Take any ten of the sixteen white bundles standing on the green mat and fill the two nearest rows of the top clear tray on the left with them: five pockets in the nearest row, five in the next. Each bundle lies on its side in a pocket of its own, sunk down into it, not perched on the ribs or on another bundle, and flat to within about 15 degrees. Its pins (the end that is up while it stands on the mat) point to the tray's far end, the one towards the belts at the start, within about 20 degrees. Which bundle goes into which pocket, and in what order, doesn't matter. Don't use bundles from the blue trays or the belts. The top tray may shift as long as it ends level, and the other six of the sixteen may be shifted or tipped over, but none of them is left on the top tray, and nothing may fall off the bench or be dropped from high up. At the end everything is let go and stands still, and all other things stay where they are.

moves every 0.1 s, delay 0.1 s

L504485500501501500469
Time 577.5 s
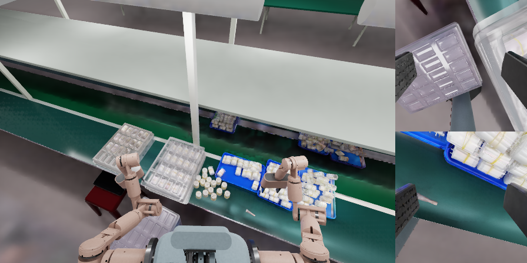C551 R602790368501600499600499497082e620756323 L390786379498600506576498565083e413754334

R501501499 L506471499501502501469
R501501499 L513459501503504501486
L519453501505506501500
L523451501505506501500
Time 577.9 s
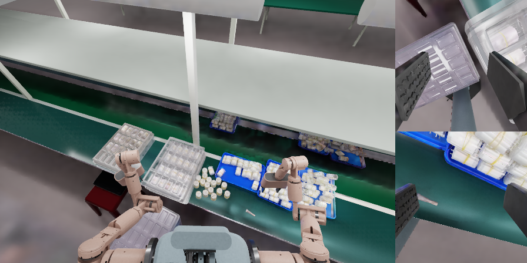C551 R602789368501600499600499497082e620755323 L395771379497599510580496560053e418747338

R501501498 L523453503505505501500
L515472503503502500500
L505492501
hold
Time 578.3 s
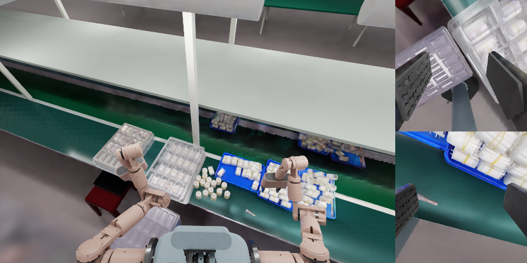C551 R602789368501600499600499497082e620755323 L402759380497599515583494556052e427737341

hold
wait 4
L499501502e500501500
L497504509502502504500e499506497
L494508517505504509500e499515492
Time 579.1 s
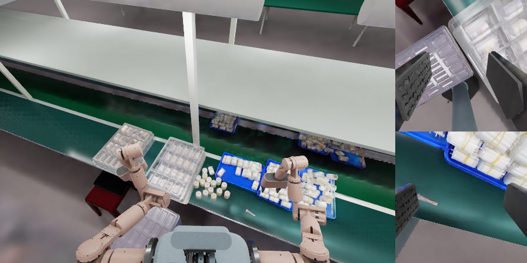C551 R602790368501600499600499497082e620756323 L401760381495599516583495555052e427739340

L495512525508507512500e499523487
L500515531510510514500e498529483
L509517535512513516500e498534478
L523519537513516515500e499536473
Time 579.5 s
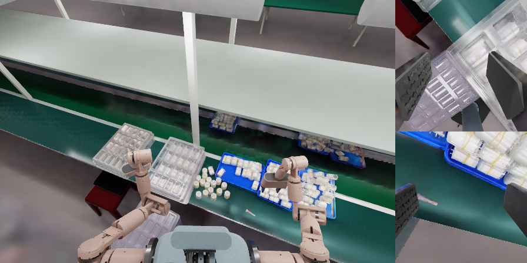C551 R602790368501600499600499497082e620756323 L402764394480592532590504544052e426749334

L540521536513520513500e500537469
L557524531513523511500e500537465
L575526521514525507500e501536461
L590528508513527503500e501534458
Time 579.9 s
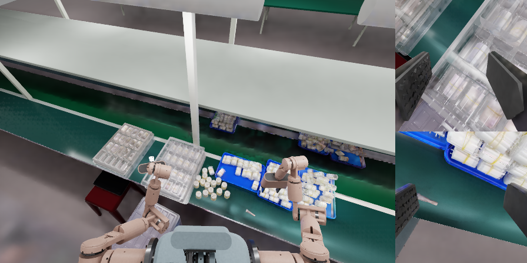C551 R602790368501600499600499497082e620756323 L424772407481579558598512516052e426763321

L600528494511528500500e502530458
L604526480508527496500e503525459
L602522469506525494500e504521461
L592517462505522493500e503517464
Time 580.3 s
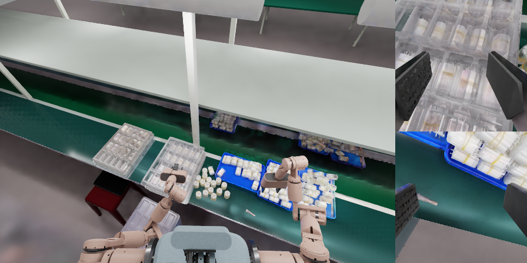C551 R602790368501600499600499497082e620756323 L466781401509570571598508480052e427773306

L577512461504518492500e502514468
L557508466502514493500e501509476
L533505478501508496500e501505486
L513502491500503499500e501502495
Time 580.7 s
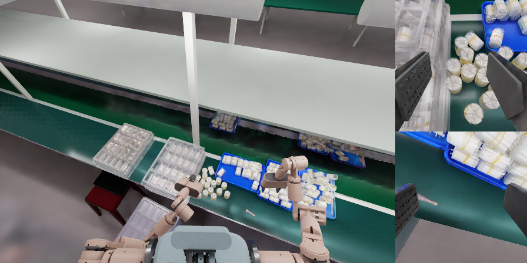C551 R602790368501600499600499497082e620756323 L490784387530565569592500460052e427778296

L503501498
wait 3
L500501500e497501498
L501505502503500499500e491505495
L502510503506501499500e481509490
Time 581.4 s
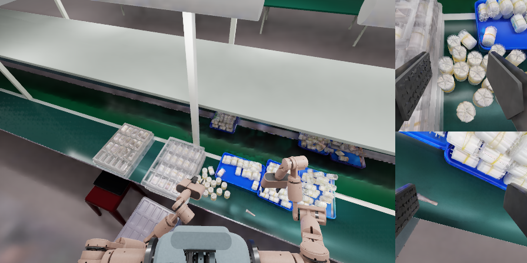C551 R602790368501600499600499497082e620756323 L491785388531564570592499460052e425779294

L503517501508503499500e473512486
L506521497509505498500e467513483
L509525490509507498500e462513481
L512528481508509497500e459511479
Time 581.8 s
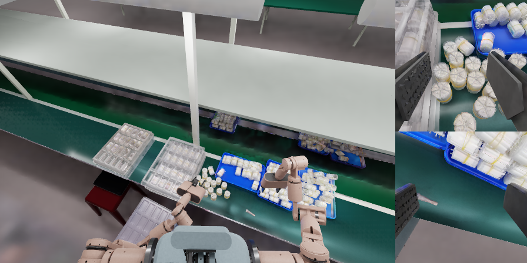C551 R602790368501600499600499497082e620756323 L494792387538553576589501455052e413783289

L514529473507512497500e458509478
L515530466506513497500e459506479
L515529462504513497500e463504480
L513527461502512498500e469502483
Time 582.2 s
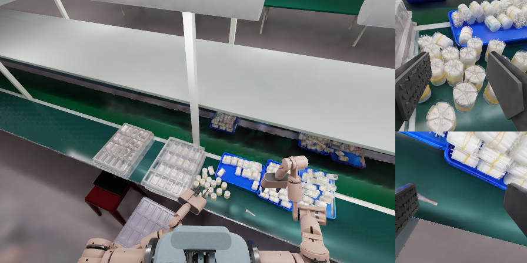C551 R602790368501600499600499497082e620756323 L501802374554544572580501440052e399786281

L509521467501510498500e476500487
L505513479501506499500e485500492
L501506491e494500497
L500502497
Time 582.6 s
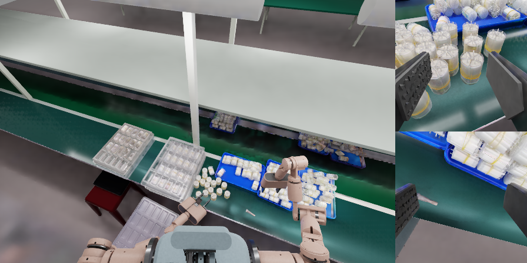C551 R602790368501600499600499497082e620756323 L503808365561542567574500433052e391786278

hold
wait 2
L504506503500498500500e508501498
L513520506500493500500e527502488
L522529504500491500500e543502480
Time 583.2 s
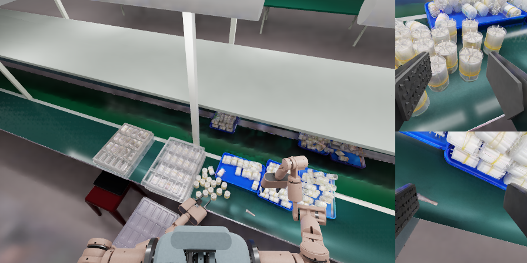C551 R602790368501600499600499497082e620756323 L504812366558542570577500436052e395787276

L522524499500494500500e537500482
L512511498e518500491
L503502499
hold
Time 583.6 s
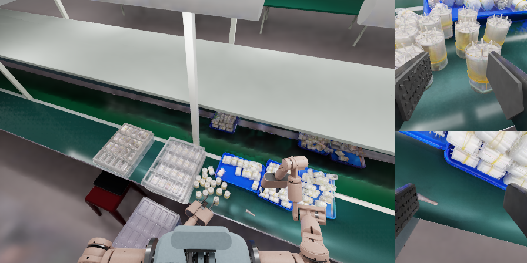C551 R602790368501600499600499497082e620756323 L510818366554542573580500440052e404787271

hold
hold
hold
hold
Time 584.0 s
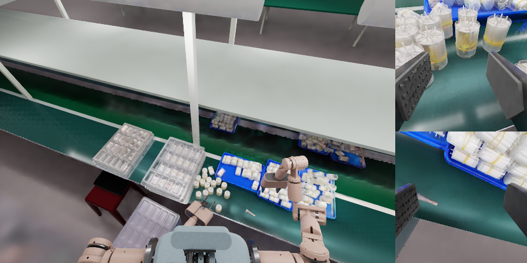C551 R602790368501600499600499497082e620756323 L510818365554542573580500440052e404787271

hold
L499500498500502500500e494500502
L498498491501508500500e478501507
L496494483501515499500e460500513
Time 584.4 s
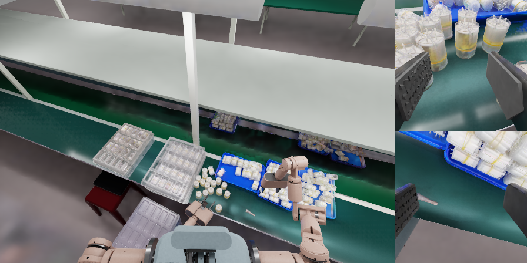C551 R602790368501600499600499497082e620756323 L510817365556541572579500438052e402787271

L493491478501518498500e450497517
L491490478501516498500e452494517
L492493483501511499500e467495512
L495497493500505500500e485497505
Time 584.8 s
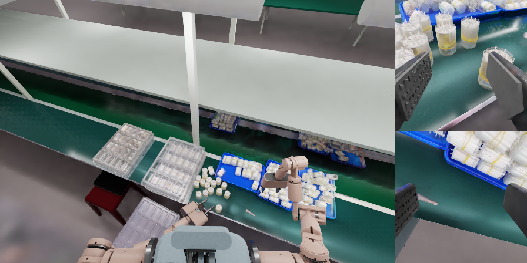C551 R602790368501600499600499497082e620756323 L507814356572539557562500422052e386786277

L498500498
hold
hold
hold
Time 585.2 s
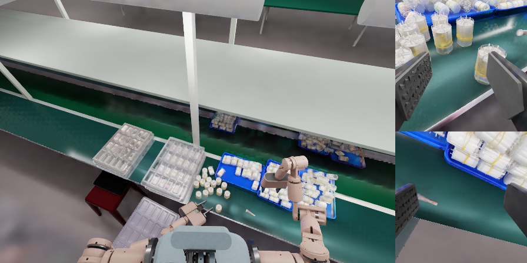C551 R602790368501600499600499497082e620756323 L507814355573539556561500421052e382785280

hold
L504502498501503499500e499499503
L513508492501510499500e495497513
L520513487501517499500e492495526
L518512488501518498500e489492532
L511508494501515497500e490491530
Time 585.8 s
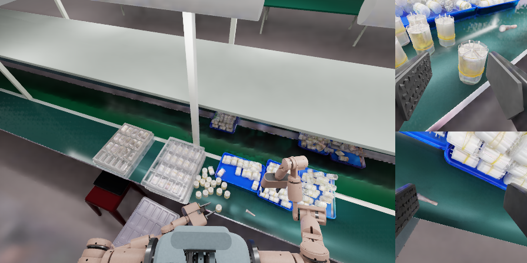C551 R602790368501600499600499497082e620756323 L514817350584536541544500410052e381784285

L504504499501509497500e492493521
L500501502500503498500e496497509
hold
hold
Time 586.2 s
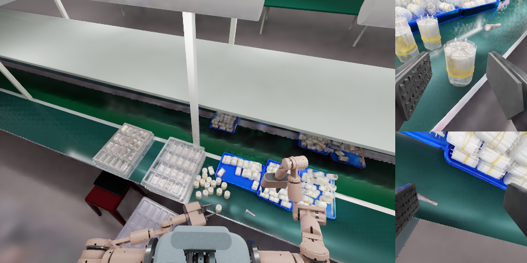C551 R602790368501600499600499497082e620756323 L515818350588534534536500407052e379782292

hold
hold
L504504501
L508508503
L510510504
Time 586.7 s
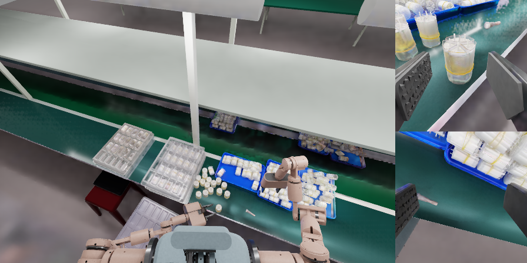C551 R602790368501600499600499497082e620756323 L516821350588534534536500407052e380782292

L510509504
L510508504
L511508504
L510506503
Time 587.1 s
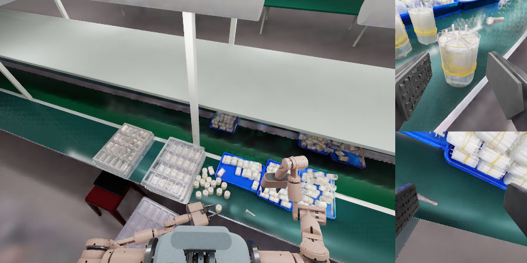C551 R602790368501600499600499497082e620756323 L520825352588534533536500407052e385783292

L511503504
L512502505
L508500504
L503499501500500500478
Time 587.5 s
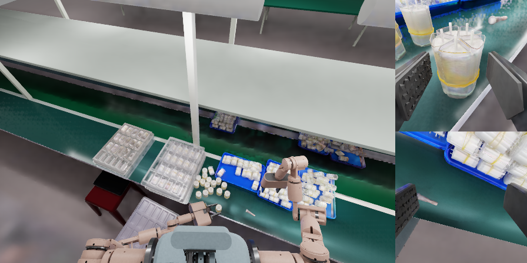C551 R602790368501600499600499497082e620756323 L524826353588534534536500407052e389783292

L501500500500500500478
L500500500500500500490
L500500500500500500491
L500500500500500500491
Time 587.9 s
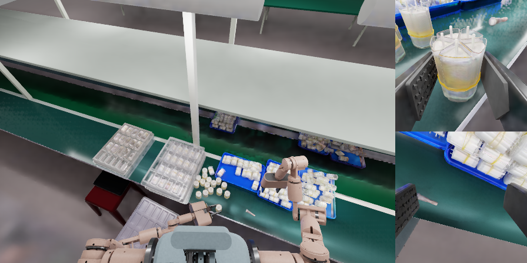C551 R602790368501600499600499497082e620756323 L524826353588534534536500407040e389783294

L500500500500500500491
L495485503498498502490
L491469506496496505490
L487463512493494508490
L485466517489492511490
L485469518486490510490
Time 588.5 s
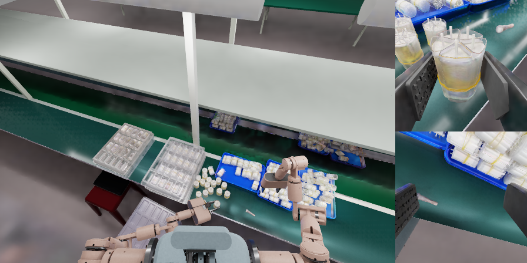C551 R602790368501600499600499497082e620756323 L519814358579548537545495411040e390781300

L487468520488491511490e528493522
L486470523488491511490e537491523
L487467525488490510490
L485466529489490511490
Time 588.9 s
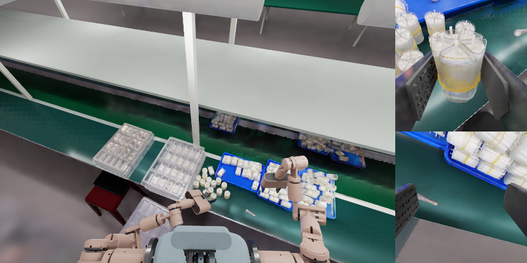C551 R602790368501600499600499497082e620756323 L512803367564567537558489419040e401776310

L484465531489491511490e541471540
L482463535489491511490e539463542
L482462537488491511490
L480461540489491511490
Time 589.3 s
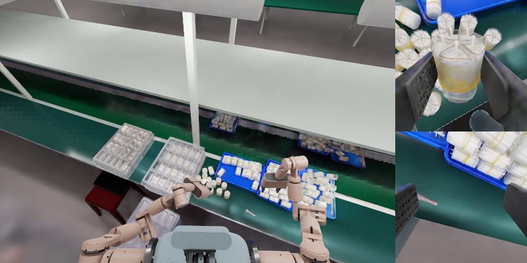C551 R602790368501600499600499497082e620756323 L504790381546583531571487430040e415761327

L479461542489491510490
L479462543490491510490e508429548
L479462542490491510490e503421545
L485475528495495506490
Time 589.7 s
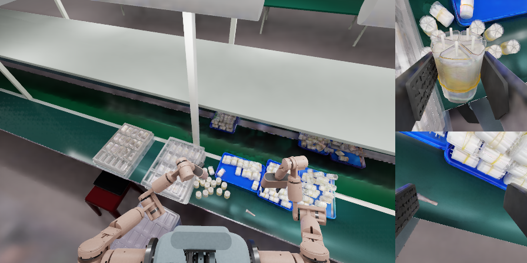C551 R602790368501600499600499497082e620756323 L496776397529593521581488442040e422740343

L496488510
hold
hold
hold
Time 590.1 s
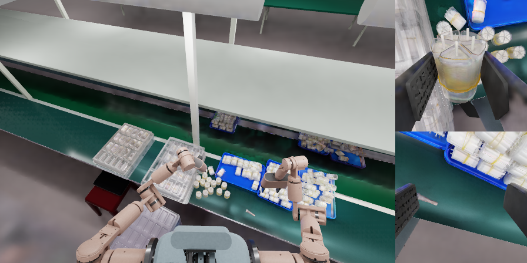C551 R602790368501600499600499497082e620756323 L494773400527594522582489444040e421730348

hold
L489502508500499502490e497499501
L457507528499496506490e489495504
L418511546497492510490e479491508
L385514551495488512490e470488510
L370515540491488512490e466485510
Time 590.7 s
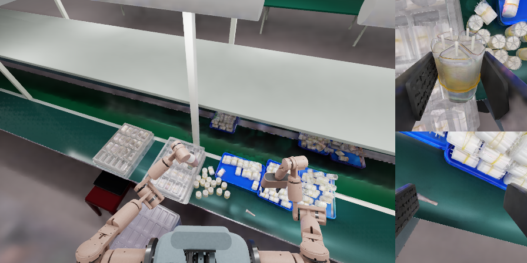C551 R602790368501600499600499497082e620756323 L466778415513597519587498450040e415727350

L369515522488489510490e466483509
L386512504487491507490e469483507
L413509494488494504490e475486505
L449505492492496501490e484490503
